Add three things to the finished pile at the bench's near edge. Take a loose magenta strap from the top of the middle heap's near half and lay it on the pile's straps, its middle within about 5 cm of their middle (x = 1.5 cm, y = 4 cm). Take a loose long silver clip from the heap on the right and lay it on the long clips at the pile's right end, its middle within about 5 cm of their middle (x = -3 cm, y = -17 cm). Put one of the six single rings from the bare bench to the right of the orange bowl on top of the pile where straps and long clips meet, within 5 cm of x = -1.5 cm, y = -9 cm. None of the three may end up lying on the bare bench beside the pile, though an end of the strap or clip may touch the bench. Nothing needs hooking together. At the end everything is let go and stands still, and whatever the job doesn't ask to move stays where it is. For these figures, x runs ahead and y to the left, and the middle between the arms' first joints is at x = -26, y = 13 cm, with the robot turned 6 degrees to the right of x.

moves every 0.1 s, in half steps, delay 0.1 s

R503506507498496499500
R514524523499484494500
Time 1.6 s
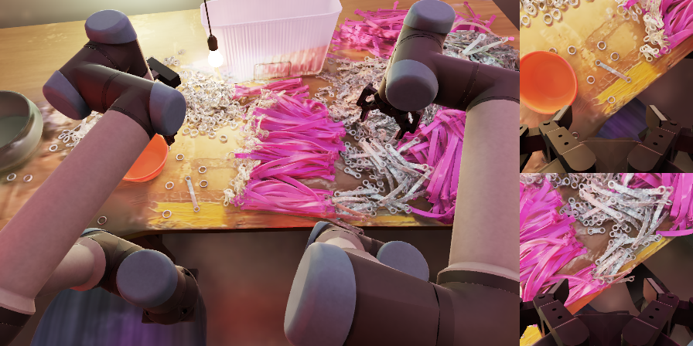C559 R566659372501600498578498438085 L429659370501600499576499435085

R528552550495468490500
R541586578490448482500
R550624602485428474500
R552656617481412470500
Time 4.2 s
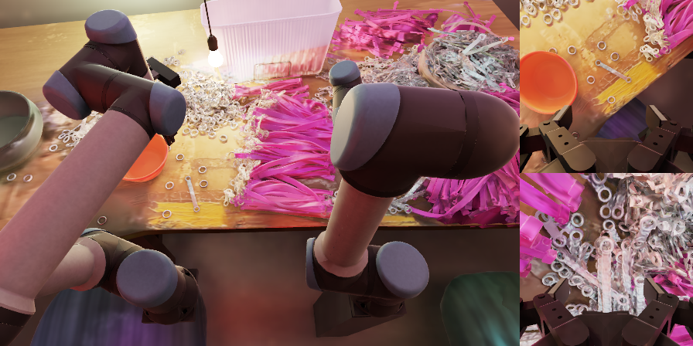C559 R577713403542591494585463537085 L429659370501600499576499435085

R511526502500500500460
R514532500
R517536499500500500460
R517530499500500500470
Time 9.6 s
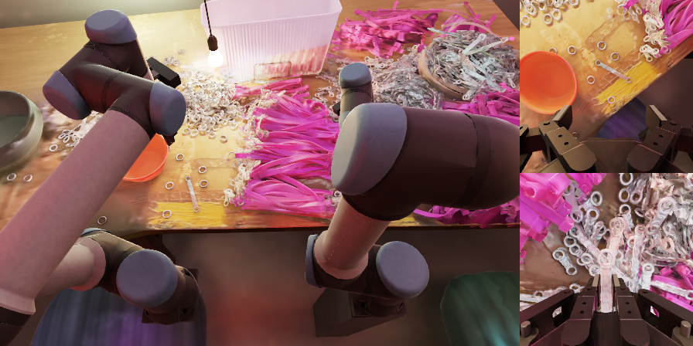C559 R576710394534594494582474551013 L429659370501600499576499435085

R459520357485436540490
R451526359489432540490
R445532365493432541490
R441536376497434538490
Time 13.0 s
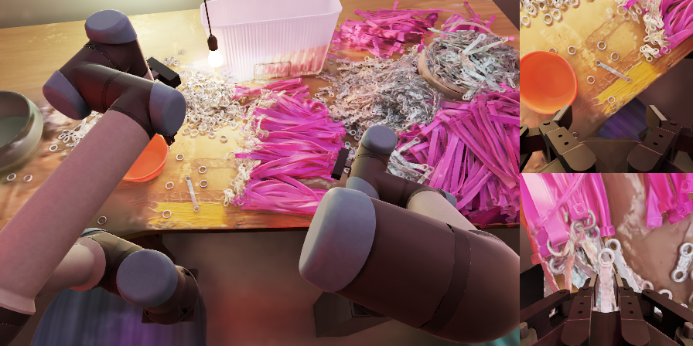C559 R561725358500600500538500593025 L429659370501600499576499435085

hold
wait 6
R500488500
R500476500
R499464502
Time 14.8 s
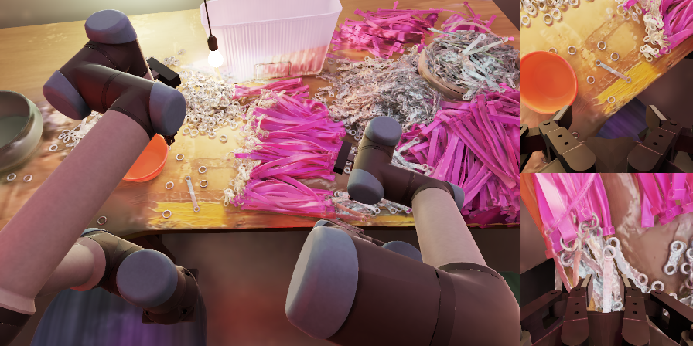C559 R561717358500600500538500593032 L429659370501600499576499435085

R501492503
R501496503
hold
hold
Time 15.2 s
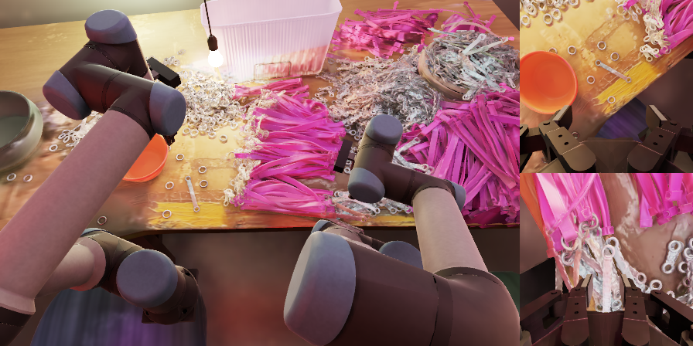C559 R561716358500600500538500593032 L429659370501600499576499435085

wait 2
R496498510501496498500
R483492532504486493500
R458486568509470489500
R421480604517454484500
R375480637523440482500
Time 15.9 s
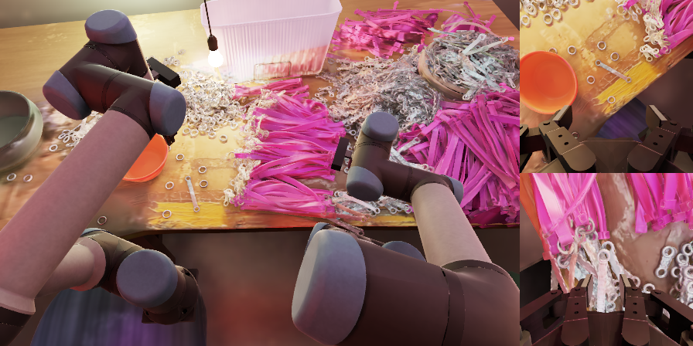C559 R559715362502600502533498594032 L429659370501600499576499435085

R326484651530430481500
R282492649534426483500
R318496611526444488500
R305504590527446491500
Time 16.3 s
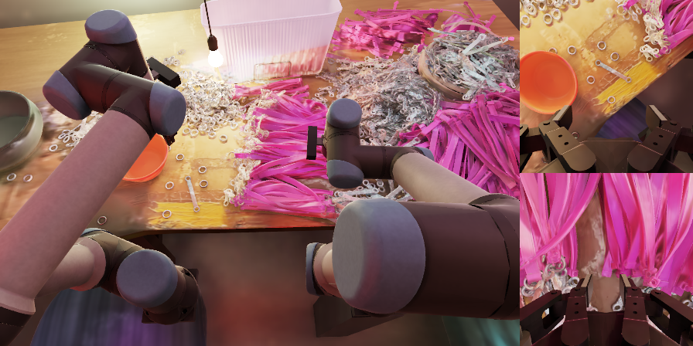C559 R545712377507599512510487599032 L429659370501600499576499435085

R314508563525454494500
R342510545519462496500
R386508528514474497500
R428506514508484498500
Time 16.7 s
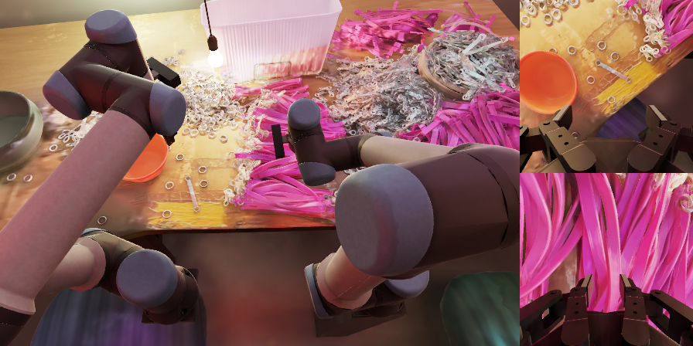C559 R520713388506596526486475596032 L429659370501600499576499435085

R462504507504492500500
R482504503
R492502502
R497502501
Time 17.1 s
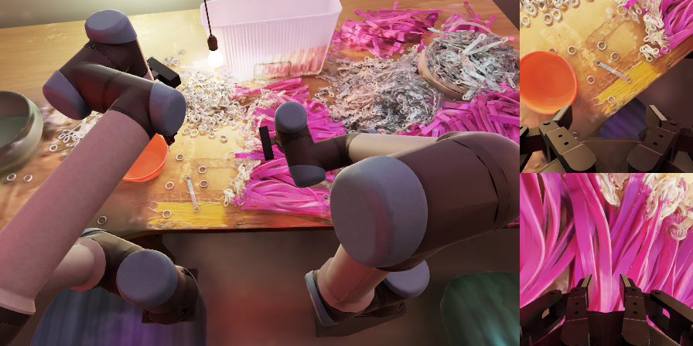C559 R513713389505596529481473594032 L429659370501600499576499435085

hold
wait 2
R507508504
R510512506
R515518510
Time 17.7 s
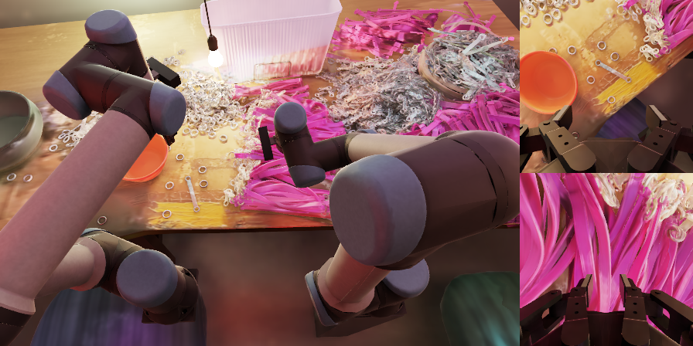C559 R513713390505596529481472594032 L429659370501600499576499435085

R517520511
R517522511
R516522508
R515518507
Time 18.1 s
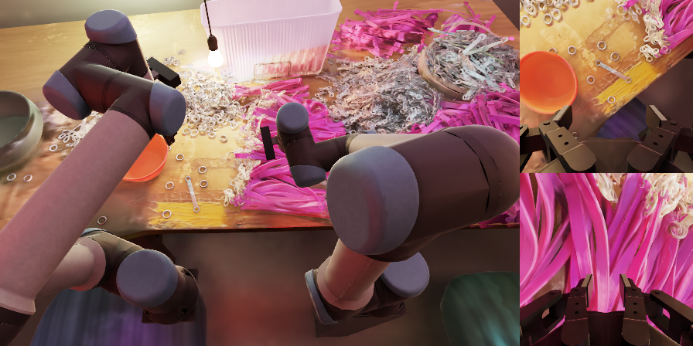C559 R515715391505596529481472594032 L429659370501600499576499435085

R511518505
R510518504
R508518503
R506518501
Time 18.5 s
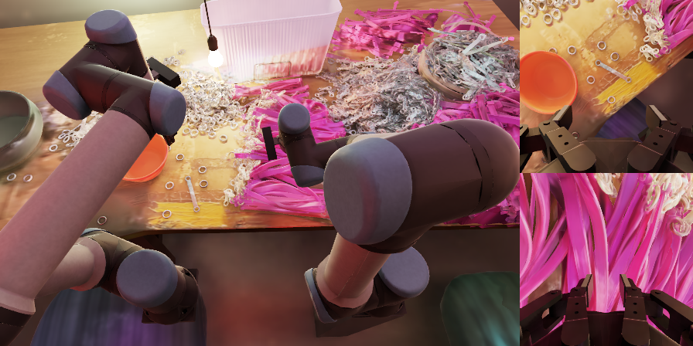C559 R516717392505596529481472594032 L429659370501600499576499435085

R504518500
R504516500
R506514499
R506514499
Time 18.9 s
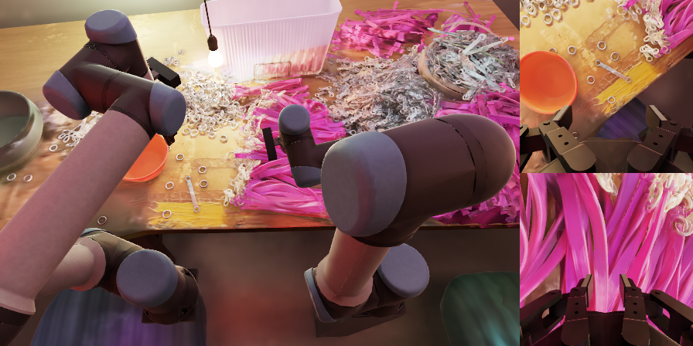C559 R516719393505596529481472594032 L429659370501600499576499435085

R506512499
R504512498
R504510498
R504510498
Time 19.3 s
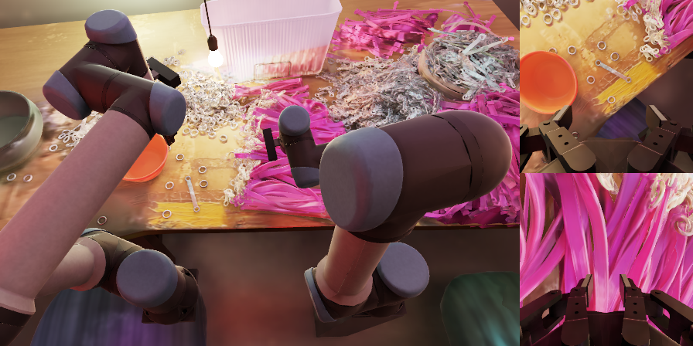C559 R516720393505596529481472594032 L429659370501600499576499435085

R504510498
R503512499
R504512500
R506510499
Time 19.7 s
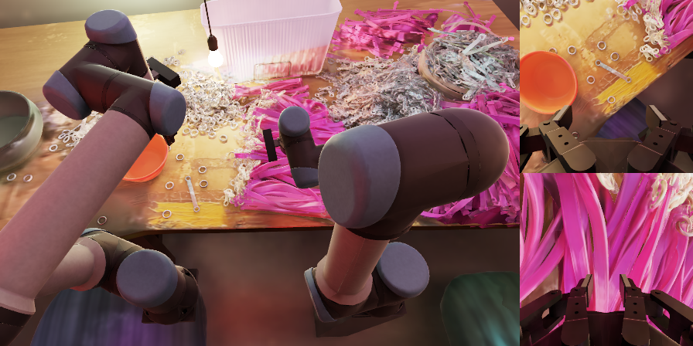C559 R516721393505596529481472594032 L429659370501600499576499435085

R506510499
R504508498
R504508498
R504508498
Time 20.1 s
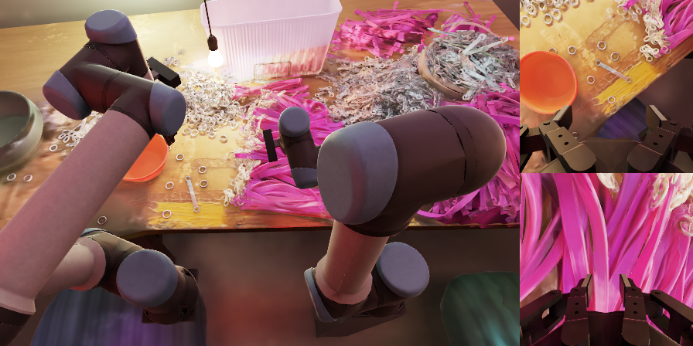C559 R516722394505596529481472594032 L429659370501600499576499435085

R504508498
R504506498
R504504498
R504504498
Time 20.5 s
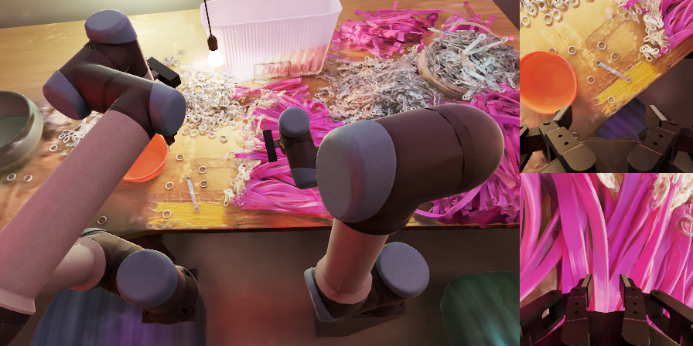C559 R516722394505596529481472594032 L429659370501600499576499435085

R505504496
R504504498
R502502497
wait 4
R500500500500500500468
R500500500500500500468
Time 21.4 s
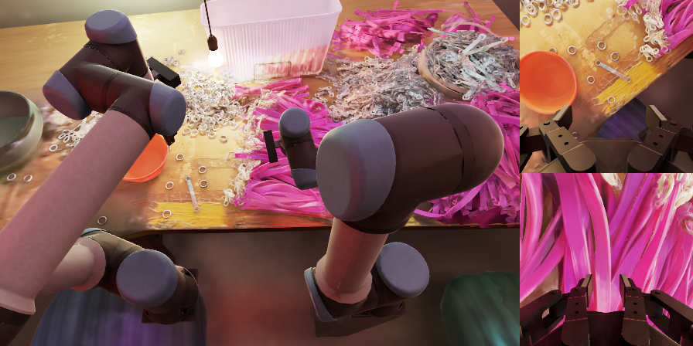C559 R516723393505596529481473594032 L429659370501600499576499435085

R500498500500500500468
hold
R500498500500500500482
R500498500500500500484
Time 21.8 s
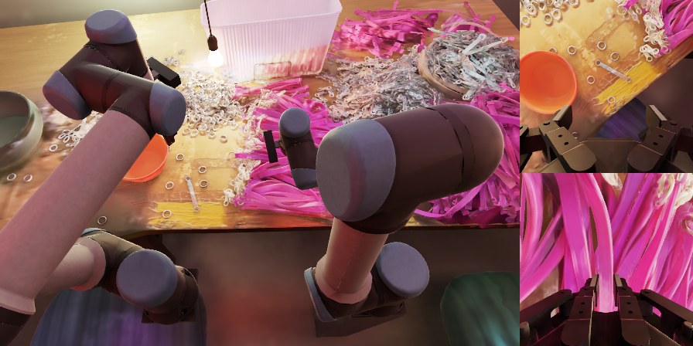C559 R517723393505596529481473594017 L429659370501600499576499435085

R499498502500500500484
R499500502500500500484
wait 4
R498494499500500504490
R497488498499500509490
R496482495499500513490
R495478492497500517490
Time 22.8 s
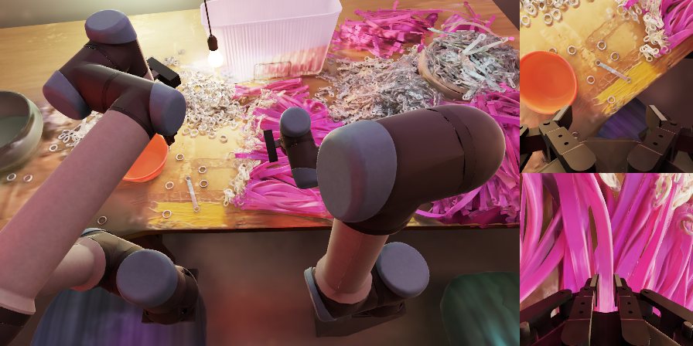C559 R516722394503596529481473594016 L429659370501600499576499435085

R487480490497500517490
R480484487496500514490
R472486485497500512490
R469490485498500511490
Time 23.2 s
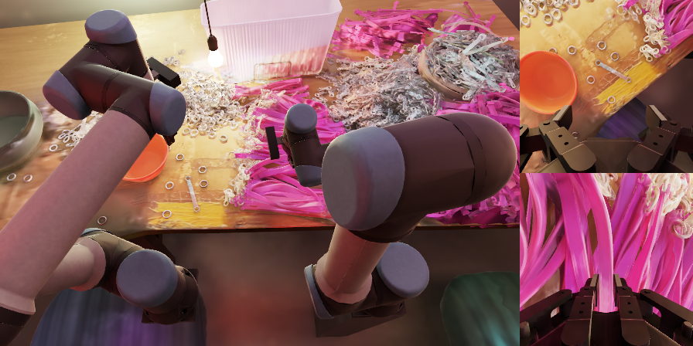C559 R515720393497596528483472595016 L429659370501600499576499435085

R475492487499500506490
R474492489499500506490
R474492489
R476492490500500504490
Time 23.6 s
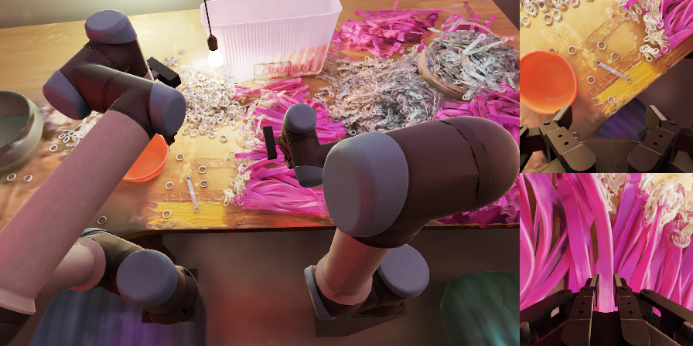C559 R512719391494596527484473595016 L429659370501600499576499435085

R479484489
R481476488
R487466487
R491460488
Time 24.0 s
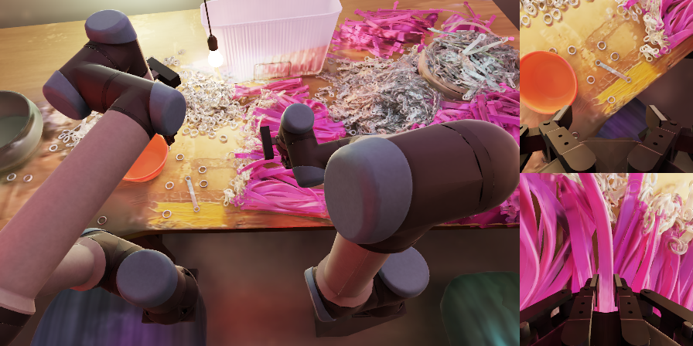C559 R509717390493596526485473595016 L429659370501600499576499435085

R494454487
R496460488
R498472492
R499482494
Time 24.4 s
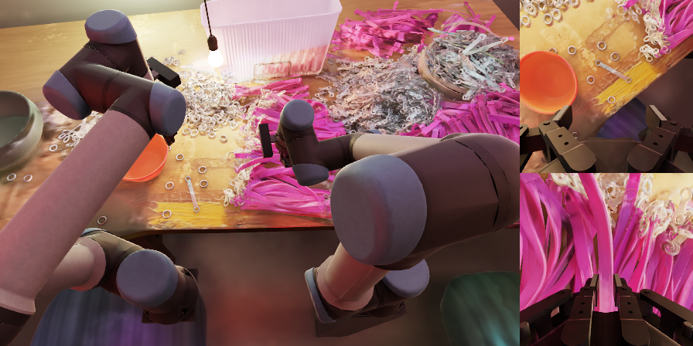C559 R508713389492596526485473595016 L429659370501600499576499435085

R499490497
R498494499
R498496499
hold
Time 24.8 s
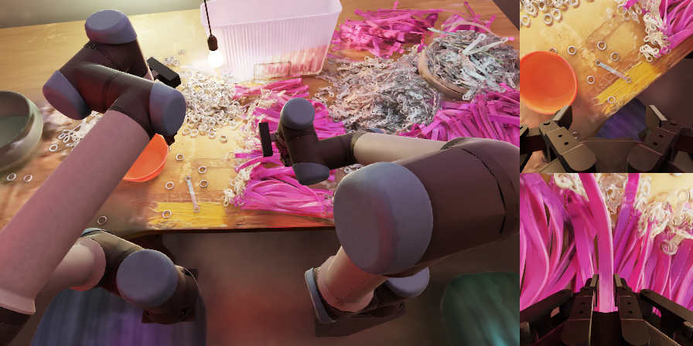C559 R508711388492596526485473595016 L429659370501600499576499435085

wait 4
R501504494497500501490
R508508476489502498490
R516516448477506495490
R526522420465510492490
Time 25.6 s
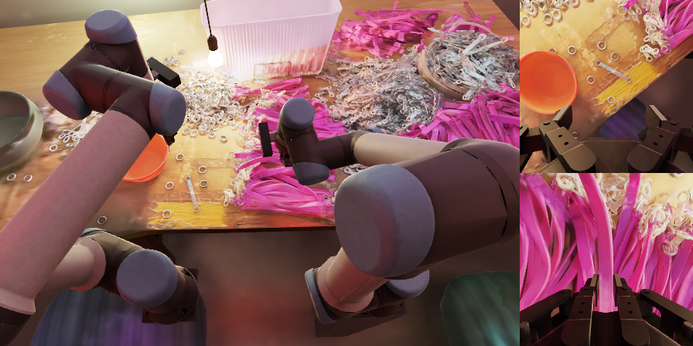C559 R508711388492596526484473595016 L429659370501600499576499435085

R533524394454514490490
R539520376449516487490
R541516370447518486490
R538508378452516487490
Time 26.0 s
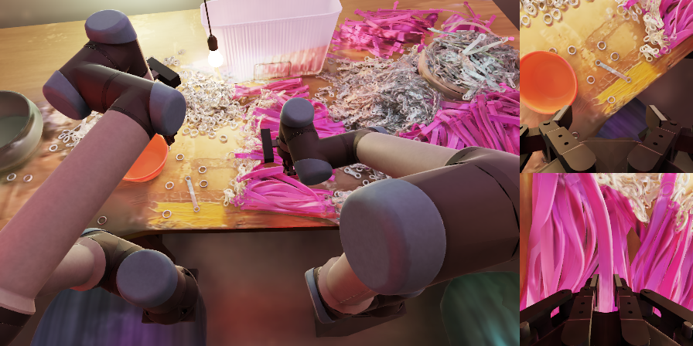C559 R511714376497600509488491599016 L429659370501600499576499435085

R530504403461512490490
R521502433474508493490
R513500461486506496490
R507500481492504497490
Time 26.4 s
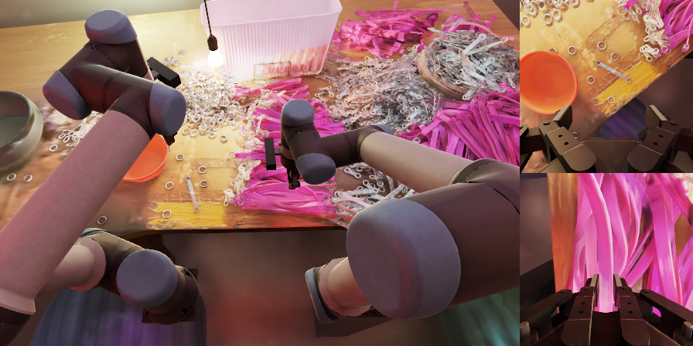C559 R515714363502600492494508599016 L429659370501600499576499435085

R505500492
R502500497
hold
hold
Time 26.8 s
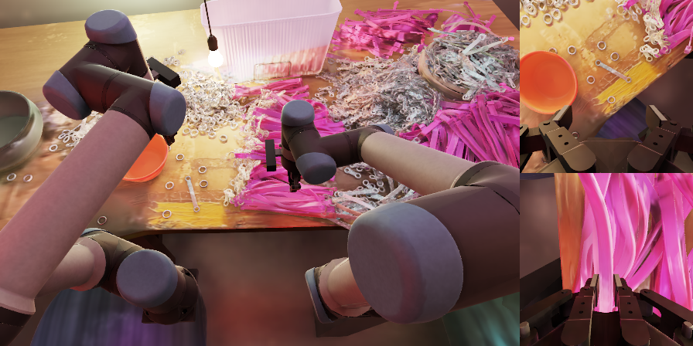C559 R516714362502599490495511599016 L429659370501600499576499435085

R502512501
R502524501
R502536501
R500540500
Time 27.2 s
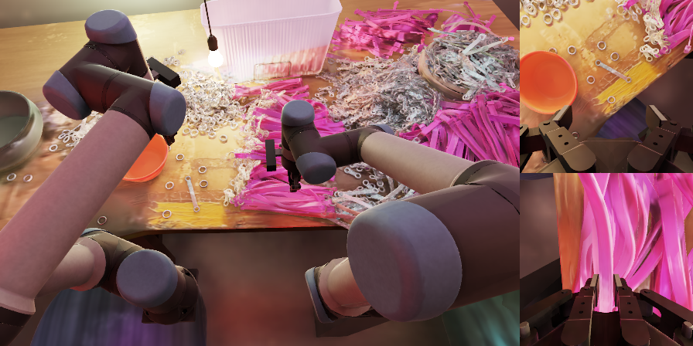C559 R516715362502599490495511599016 L429659370501600499576499435085

R501542498
R501544498
R501538498
R500532496
